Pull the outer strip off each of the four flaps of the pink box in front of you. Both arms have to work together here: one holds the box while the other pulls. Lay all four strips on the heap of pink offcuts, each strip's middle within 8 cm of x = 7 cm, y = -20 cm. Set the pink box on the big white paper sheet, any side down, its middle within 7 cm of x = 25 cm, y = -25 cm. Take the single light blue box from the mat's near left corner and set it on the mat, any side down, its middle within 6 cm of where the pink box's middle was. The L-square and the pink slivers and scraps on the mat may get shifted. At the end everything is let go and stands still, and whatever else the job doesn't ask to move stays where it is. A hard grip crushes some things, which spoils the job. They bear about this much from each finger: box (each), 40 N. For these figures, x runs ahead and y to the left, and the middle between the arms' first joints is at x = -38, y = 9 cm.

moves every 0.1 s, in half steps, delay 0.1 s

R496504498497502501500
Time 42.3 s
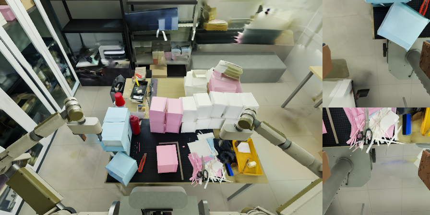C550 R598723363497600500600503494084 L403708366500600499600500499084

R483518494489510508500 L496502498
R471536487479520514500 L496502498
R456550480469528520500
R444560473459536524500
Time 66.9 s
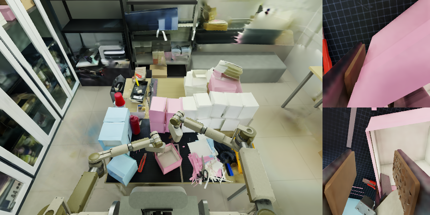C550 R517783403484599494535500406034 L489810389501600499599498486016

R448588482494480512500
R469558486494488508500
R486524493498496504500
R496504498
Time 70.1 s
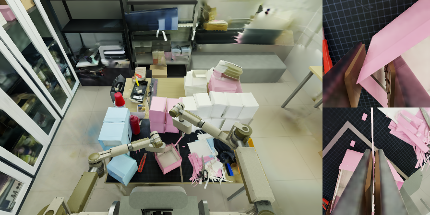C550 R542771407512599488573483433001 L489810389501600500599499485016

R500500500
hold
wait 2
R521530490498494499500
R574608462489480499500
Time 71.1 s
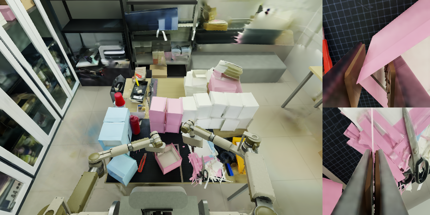C550 R567807388517596478588475459001 L489810389501600500599499485016

R542550450491490500500
R508510488
hold
hold
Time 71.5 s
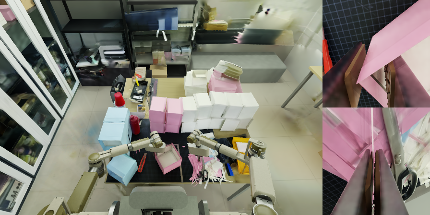C550 R577818378519595474591473467001 L489810389501600500599499485016

hold
R500496500500500500534
R500492500500500500534
R479454505504512500517
R460418511508522502500
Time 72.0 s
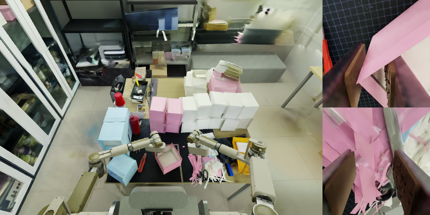C550 R575816378518595474590473466034 L489810389501600500599499485016

R447408515513526505500
R444410512515530506500
R442418508515530506500
R440426507513532505500
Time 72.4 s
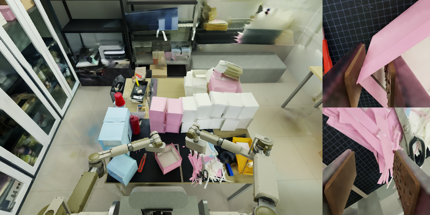C550 R564798380510597480581480445034 L489810389501600500599499485016

R436434501513532505500
R433438499515530506500
R430442495515530506500
R429446493513532505500
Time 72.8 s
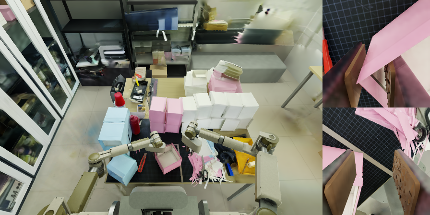C550 R551785380502599488565490424034 L489810389501600500599499485016

R425448488513530505500
R422448485514530503500
R455468490508516502500
R488490498
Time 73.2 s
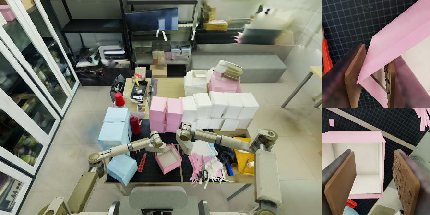C550 R536775377498600497547499411034 L489810389501600500599499485016

hold
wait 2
R488534489
R459606461501500503500
R436654428497500505500
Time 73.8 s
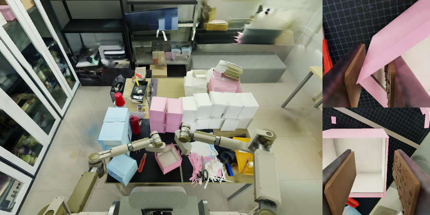C550 R533780376497600500546501411034 L489810389501600500599499485016

R444628426495498506500
R474558459
R495514488
hold
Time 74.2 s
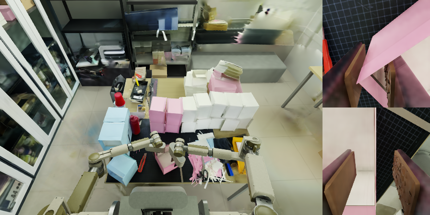C550 R524799366494600497547500412034 L489810389501600500599499485016

hold
hold
R500500500500502500466
R501500498500502500466
R501500498500500500487
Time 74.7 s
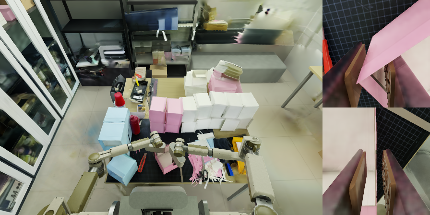C550 R524799366494600497546500411007 L489810389501600500599498485016

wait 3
R495494504
R492488507
R493482510
R494478508
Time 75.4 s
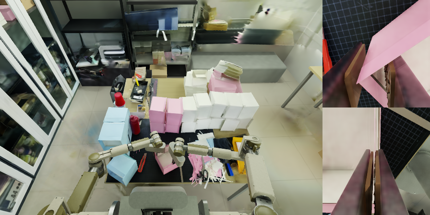C550 R523798366494600498546501411001 L489810389501600499599498485016

R497466505
R502454505
R517458506498486495500
R529468506494470490500
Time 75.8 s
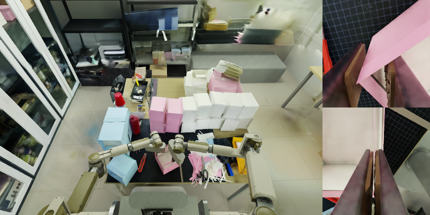C550 R524791367495600497548500412001 L489810389501600499599498485016

R545466510491466491500
R559458512491468491500
R577448517494470490500
R586442517494472490500
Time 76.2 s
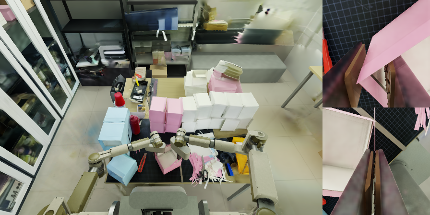C550 R534783369504599490568490428001 L489810389501600499599498485016

R552464513497486496500
R512488506
hold
hold
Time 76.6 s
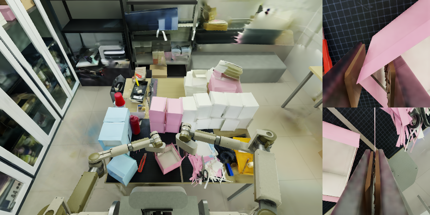C550 R544777371508599489574487434001 L489810389501600499599498485016

hold
R505510503500498500500
R519534515499492497500
R539566525497484496500
R560594527496480495500
R578612523494476495500
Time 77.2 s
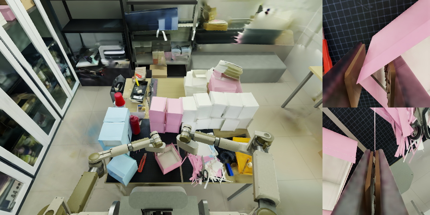C550 R549786375511599489580485442001 L489810389501600499599498485016

R590622513493474492500
R597622503492474489500
R591610493490474488500
R576586488491480491500
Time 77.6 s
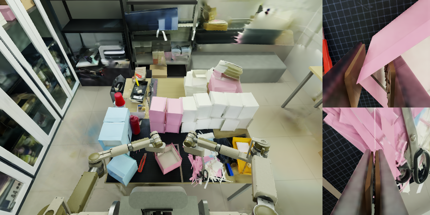C550 R568810378519597488589477460001 L489810389501600499599498485016

R547554488494488495500
R519522494
R503504499
hold
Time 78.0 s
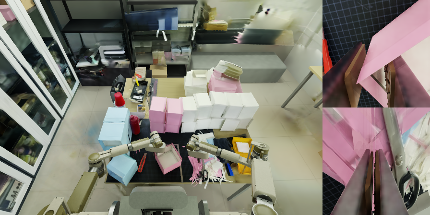C550 R576819377524596486591473468001 L489810389501600499599498485016

hold
hold
R500496500500500500534
R500492500500500500534
R481468497502514501516
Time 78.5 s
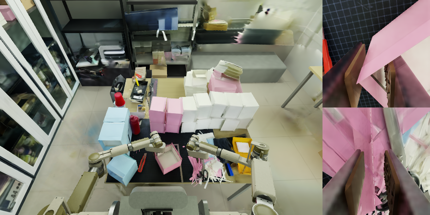C550 R576819377524596486591473468026 L489810389501600499599498485016

R463442497504526500500
R462440500506532501500
R464450500506534501500
R467454499506534501500
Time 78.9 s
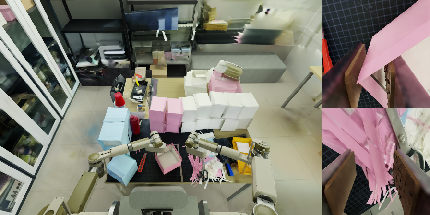C550 R570809376521597484582474449034 L489810389501600499599498485016

R467456499506534501500
R469458500506536501500
R469460500506536501500
R470462498506536501500
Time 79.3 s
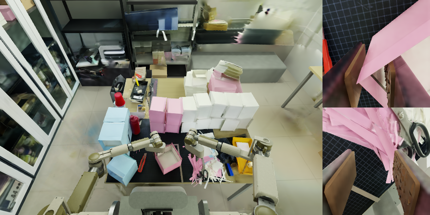C550 R563800375516597484565477428034 L489810389501600499599498485016

R470464498506534501500
R471466499506534501500
R471468499507536499500
R471470499507536499500
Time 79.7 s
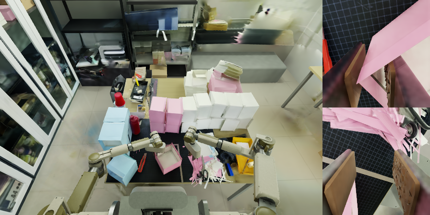C550 R557793374511598485543481412034 L489810389501600499599498485016

R471470499506534501500
R474472498506534501500
R474474498506536501500
R474476498506536501500
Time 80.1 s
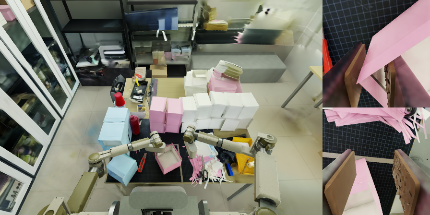C550 R551787374507599487517486402034 L489810389501600499599498485016

R474476498506534501500
R474478498506534501500
R476480499506536501500
R476480499506534501500
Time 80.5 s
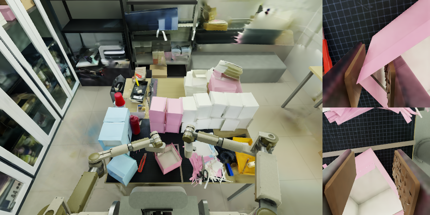C550 R545783373503599490489491401034 L489810389501600499599498485016

R478480500506534501500
R479482498506536501500
R479484498506536501500
R479486498506534501500
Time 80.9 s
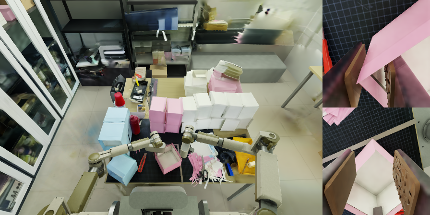C550 R540779373500600494463495407034 L489810389501600499599498485016

R479486498506534501500
R480486499506536501500
R480486499506536501500
R480486499506534501500
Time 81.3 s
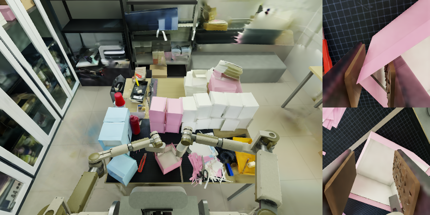C550 R536776372498600499439498421034 L489810389501600499599498485016

R480486499507534499500
R489492499504518500500
R496498498
hold
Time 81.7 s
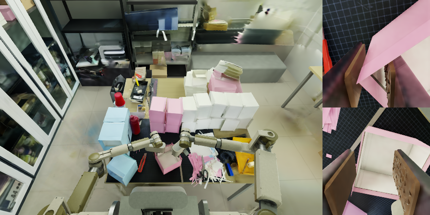C550 R532774372498600503426501433034 L489810389501600499599498485016

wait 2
R493528526501510503500
R485594573502530505500
R489650596504542505500
R497636566502534501500
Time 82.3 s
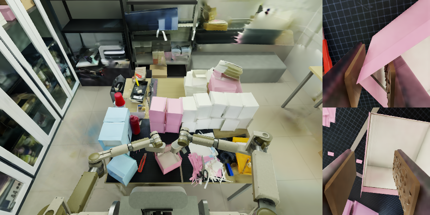C550 R531787383496600506417500445034 L489810389501600499599498485016

R501566521498514499500
R500514500
hold
hold
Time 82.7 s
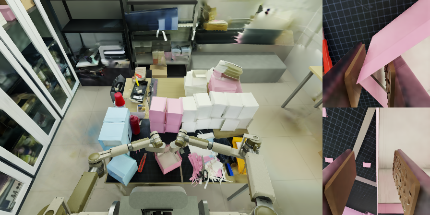C550 R531799389497600507411500454034 L489810389501600499599498485016

hold
R498500499500500500466
R498500499500500500466
R498500499500500500487
hold
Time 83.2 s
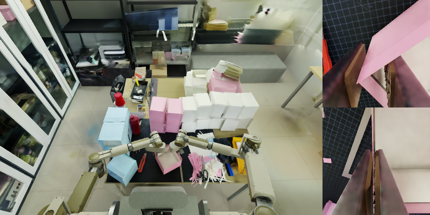C550 R530799388497600506411500454001 L489810389502600499599498485016

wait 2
R497494505
R495488509
R494482511
R494478511
R516470499503508495500
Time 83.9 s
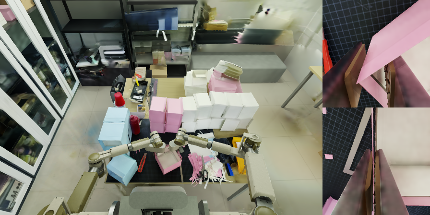C550 R530797390497600507411500453001 L489810389501600499599499485016

R536464487504514488500
R525478490502508492500
R505494498
hold
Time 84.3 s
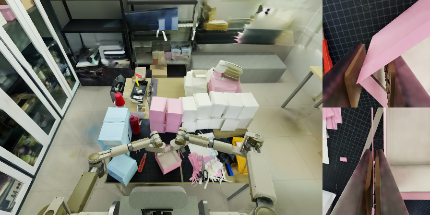C550 R534792388503600508409505459001 L489810389501600499599499485016

hold
R521518495502504496500
R575566480502516488500
R631614455503528477500
R658630433503532472500
